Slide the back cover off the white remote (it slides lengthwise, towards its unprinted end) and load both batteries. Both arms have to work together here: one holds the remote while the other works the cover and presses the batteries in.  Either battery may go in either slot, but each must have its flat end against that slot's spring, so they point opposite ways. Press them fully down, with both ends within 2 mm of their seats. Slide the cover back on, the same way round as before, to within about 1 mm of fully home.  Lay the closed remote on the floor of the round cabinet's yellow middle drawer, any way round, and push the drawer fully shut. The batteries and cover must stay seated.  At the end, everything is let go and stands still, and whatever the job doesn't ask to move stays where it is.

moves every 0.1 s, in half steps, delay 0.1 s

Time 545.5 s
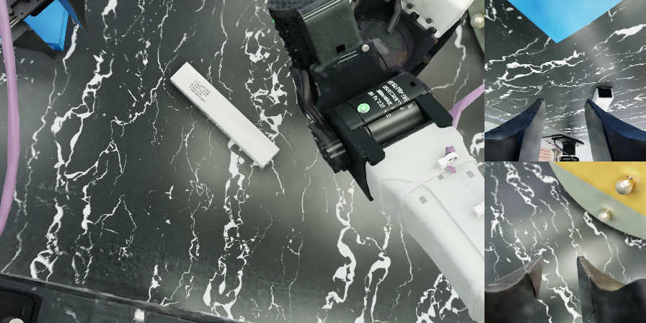C582 R546660313559543568576500434037 L452674310508599488571503570040

R544502494503530487500 L500504502
R543500500503530487500 L500504502
R545502500503530485500 L500504502
R547502498501528485500 L501504504
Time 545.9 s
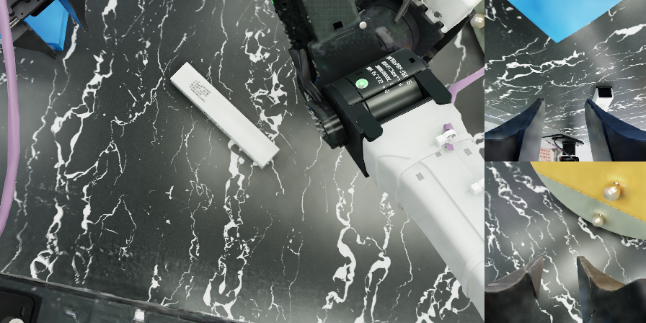C582 R549659314566542563568503427037 L452674310508599488571503570040

R547502498501528485500
R540502495501522485500
R534502494500518484500 L501498504
R528506489498512484500 L501496504
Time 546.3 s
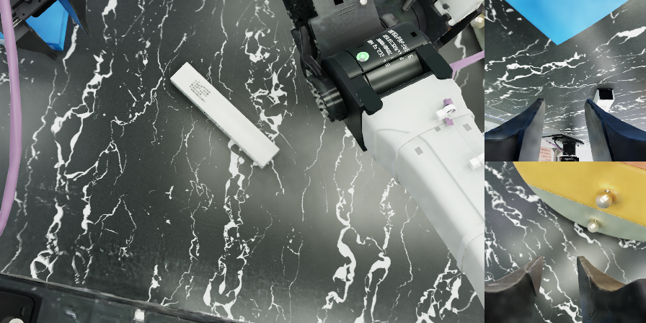C582 R551658315570541558563504422037 L452675310507599487571504570040

R527504492498510484500 L501496504
R525504492498510484500 L501496504
R523504493498510484500 L500498502
R521506493497508486500
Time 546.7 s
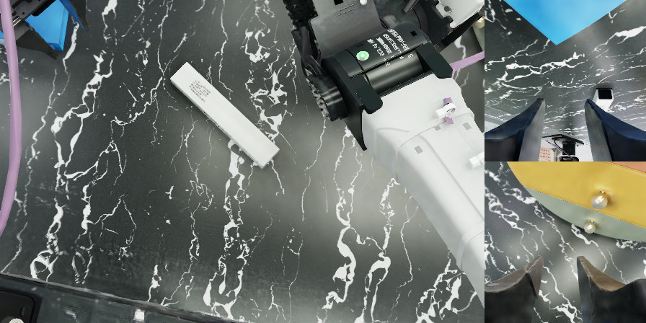C582 R552658314572539557561503421037 L452675310508599488571503570040

R518504496497506488500
R512496499501504494500
R506492501
R500494500
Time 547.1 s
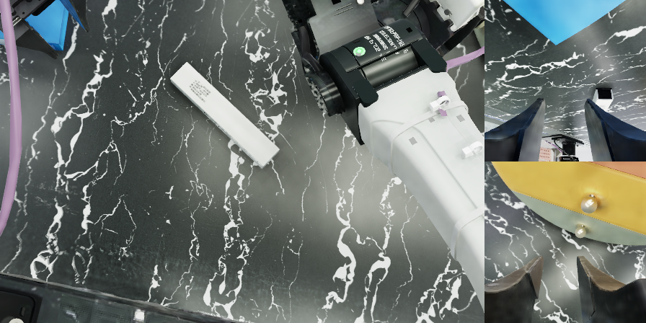C582 R555659314576537554559499419037 L452675310508599488571503570040

hold
R496498501
R496498501
R496500501
hold
R496500501
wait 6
R519498504
R541498507
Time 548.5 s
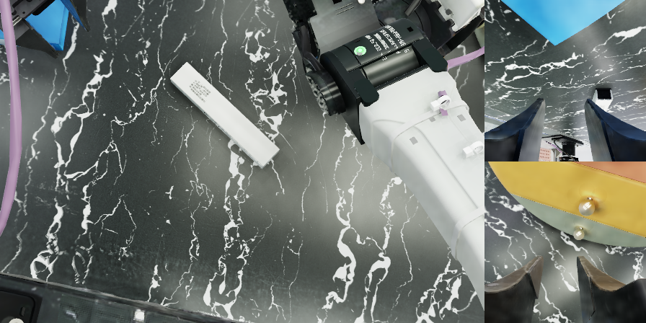C582 R555659314576536554558499419037 L452675310508599488571503570040

R555498508
R562498504
R548492505
R534490507500492502500
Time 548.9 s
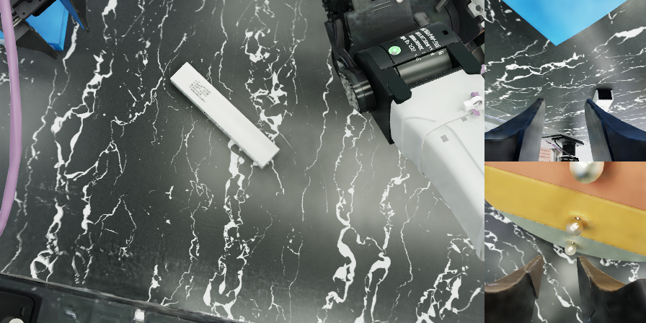C582 R564659315578536552556499417037 L452675310508599488571503570040

R524494505498492502500
R521498503498492502500
R519498504498494502500
R519500502498494500500
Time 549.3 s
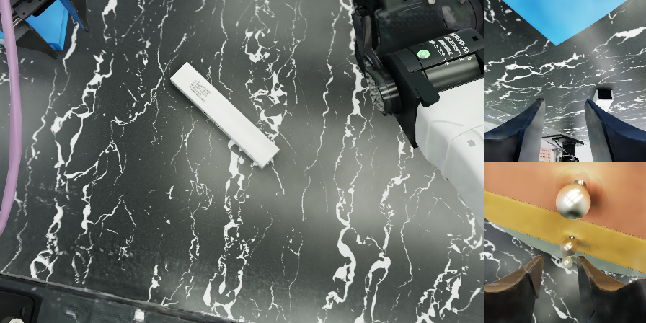C582 R567658316577536554557500418037 L452675310508599488571503570040

R521500501498494500500
R521498501
R518498498
R512496497
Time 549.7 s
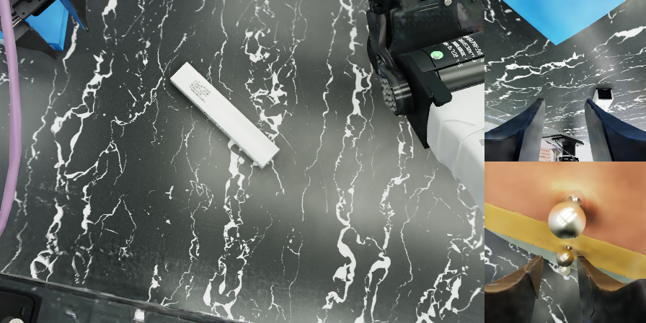C582 R569659317576536554558500418037 L452675310508599488571503570040

R507496496
R507498496
R507498494
R507498494
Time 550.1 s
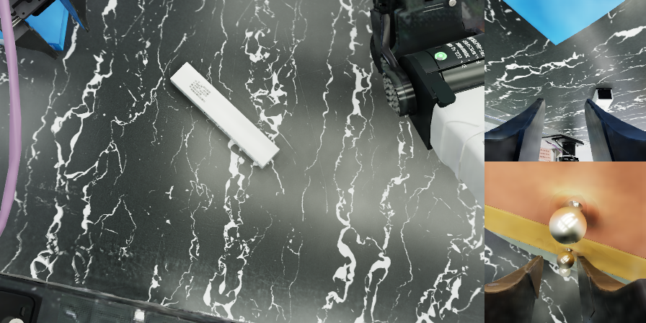C582 R569659317576536555559500419037 L452675310508599488571503570040

R507498494
R507498496
R506498499
R506500499
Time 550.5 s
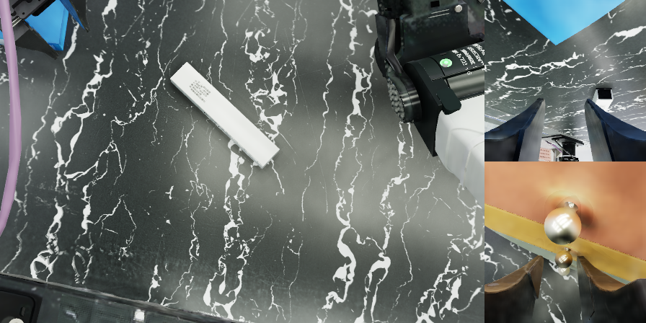C582 R570658317574537556560500420037 L452675310508599488571503570040

R506500499
R506500499
R506500499
R506500499
R506500499
R506500499
R504500499
hold
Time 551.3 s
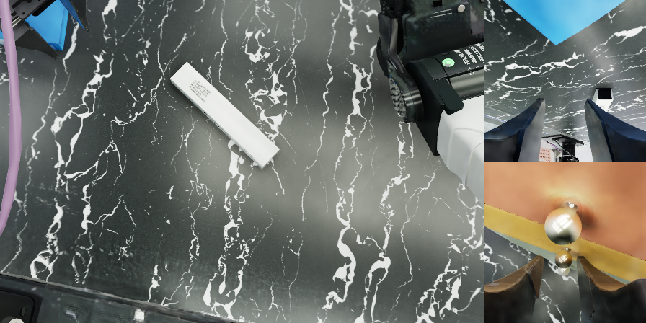C582 R570658317574537556560500420037 L452675310508599488571503570040

hold
hold
R507500496500502498464
R511500495500502498464
R507498496500502498477
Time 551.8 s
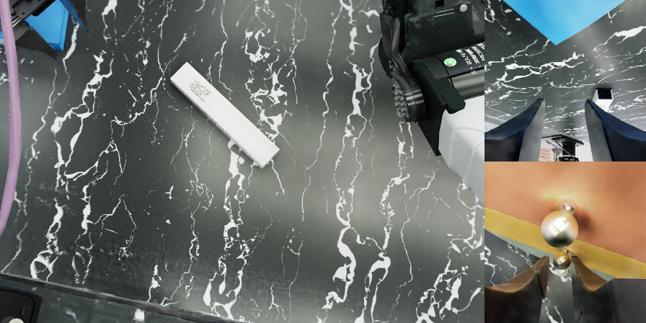C582 R571658317575537555559500420020 L452675310508599488571503570040

R502500498500500500485
R495500495500500500485
R486500493500500500485
R462500486
R435500478
R411500469495500505490
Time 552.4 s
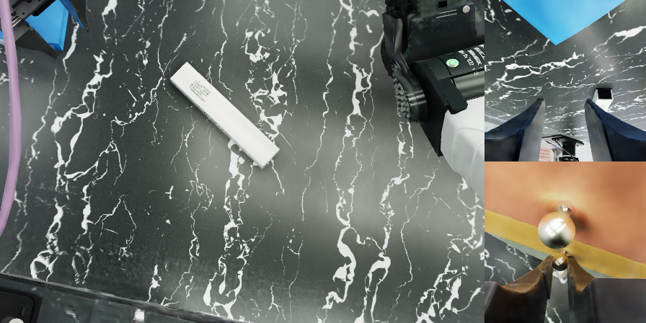C582 R571658316575536555559500419016 L452675310508599488571503570040

R392500465490500509490
R414500474490500509490
R419502477489502513490
R423502477489500515490
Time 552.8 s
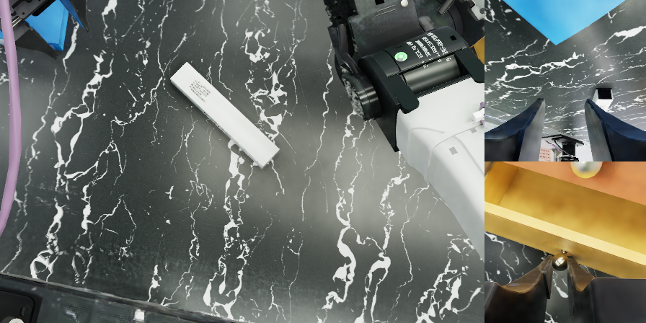C582 R559658312574541553558499419016 L452675310508599488571503570040

R419502477488500517490
R432502481491498514490
R436502482491496514490
R441502485491496514490
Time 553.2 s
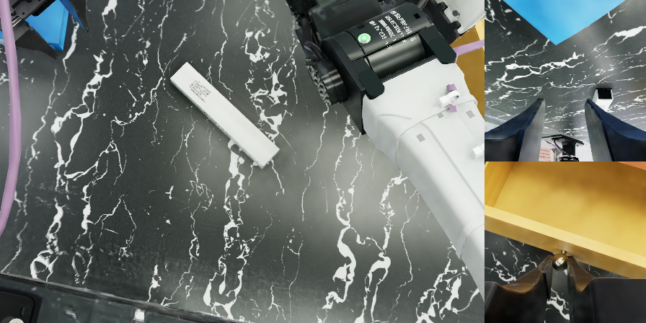C582 R553658310573546550557499418016 L452675310508599488571503570040

R440502487491496514490
R440502489493496514490
R442502489494496512490
R444502490494496512490
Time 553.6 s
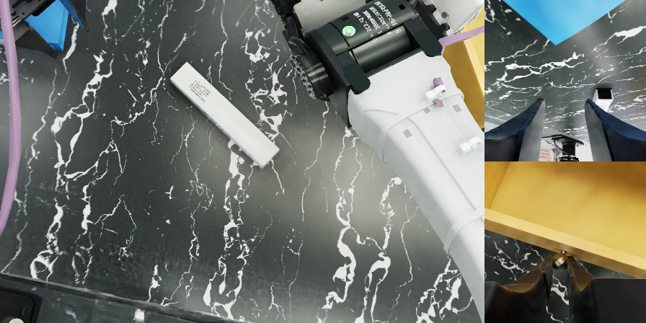C582 R549658309572550549557498418016 L452675310508599488571503570040

R444502490494496512490
R445502492494496512490
R449502491494496512490
R454502494496496509490
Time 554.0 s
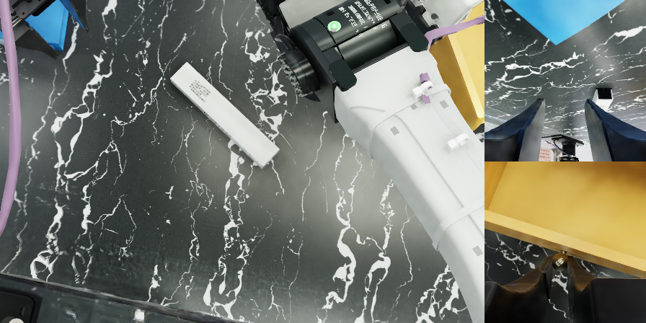C582 R546658308570553547557498418016 L452675310508599488571503570040

R458502495498494509490
R460502497497494507490
R462502496497494507490
R462502496499494506490
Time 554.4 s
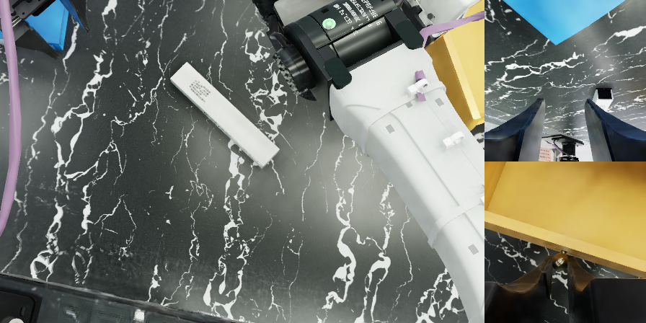C582 R545658308570554547557498418016 L452675310508599488571503570040

R465502498499494506490
R473502500499496506490
R484502504
R493502506
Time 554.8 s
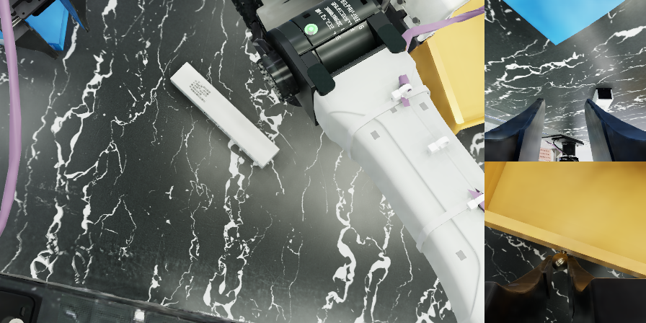C582 R541658307568556548558499419016 L452675310508599488571503570040

R499502504
R501502504
R501502504
R499502504
R501502504
R501502504
R501502504
R499502504
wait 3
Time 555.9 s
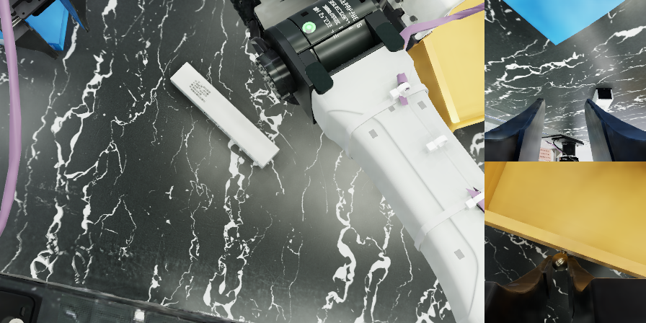C582 R541658307567556548559499419016 L452675310508599488571503570040

hold
hold
R502502502500500500531
R502502500500500500531
R502502500500500500529
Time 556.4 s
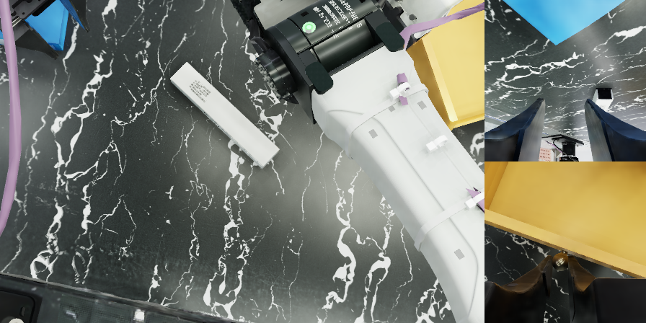C582 R540658308566556549559501419030 L452675310508599488571503570040

R508502488495500495500
R511504483492500494500
R511504483490500494500
R512504483490502494500
R491500479492502494500
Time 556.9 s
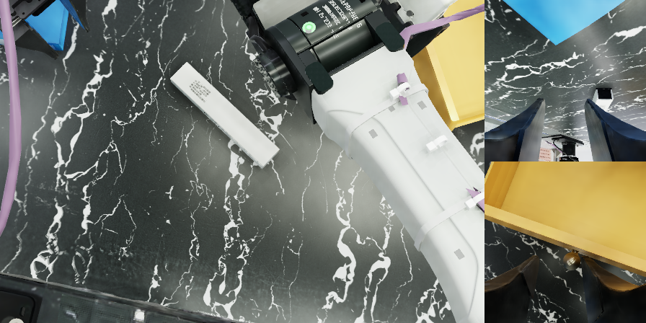C582 R539658309565556550559504419046 L452675310508599488571503570040

R466498477495500495500
R454500480497486497500
R450504479498470500500
R458508479498458500500
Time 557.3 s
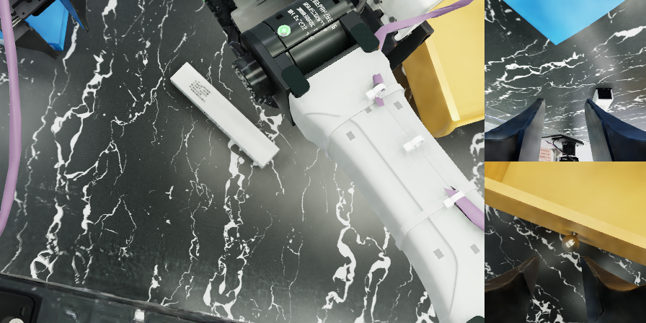C582 R535660306565557550562497422046 L452675310508599488571503570040

R462502486499450504500
R452486498504444509500
R441484503507440513500
R437492504505438511500
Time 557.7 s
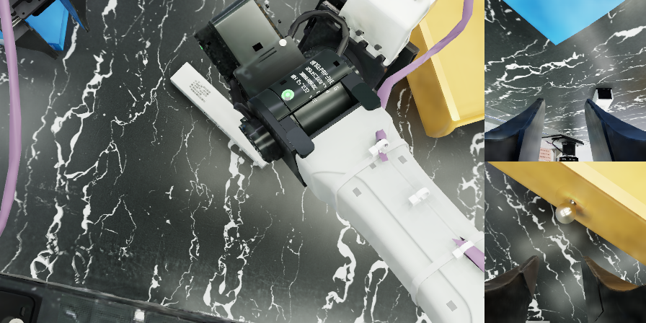C582 R533664300553560560579490440046 L452675310508599488571503570040

R435498502505438511500
R433498505505436511500
R433496503505436513500
R431492501505436513500
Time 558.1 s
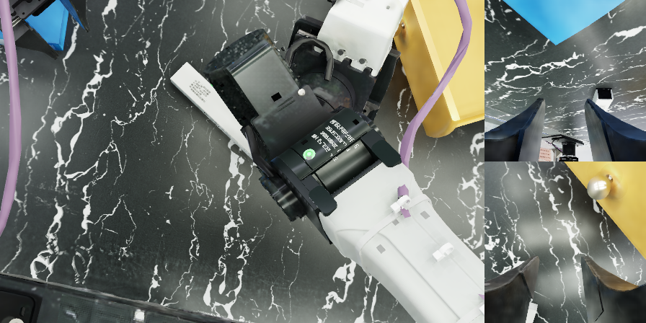C582 R527668297535564569593488464046 L452675310508599488571503570040

R431488501505436515500
R430488499505434513500
R430490498505434513500
R429490496505434513500
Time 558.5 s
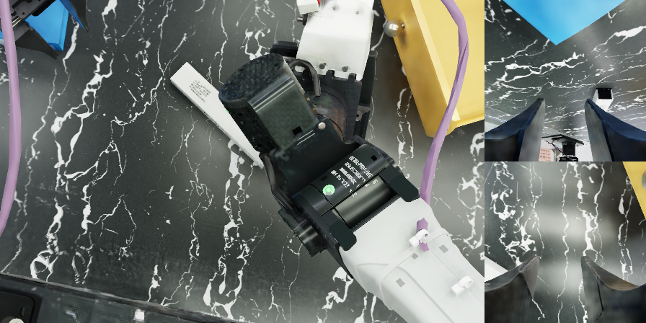C582 R522671294514568572599489492046 L452675310508599488571503570040

R429490496504434516500
R429488494504434516500
R431488493504434516500
R432488491505434515500
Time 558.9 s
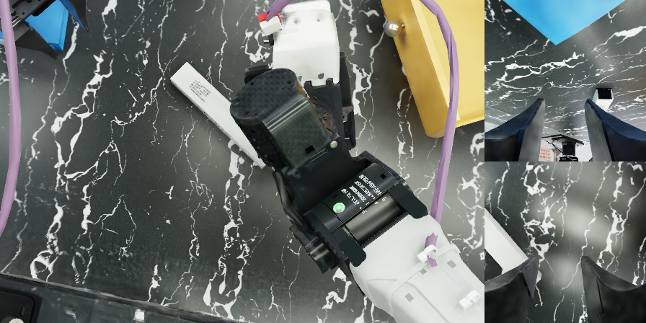C582 R516674291495572570598491517046 L452675310508599488571503570040

R434488490505434515500
R439486493506438517500
R444480496506444517500
R451478499508452517500
